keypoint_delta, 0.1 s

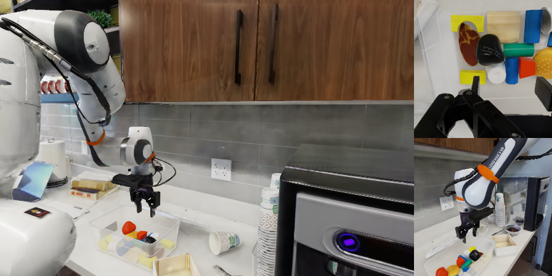R -236 397 800, 5 100 2, -87 3 48, 66. Camera 562, 0 12 99, 100 -2 0

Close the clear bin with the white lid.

R499489538489495467533503507
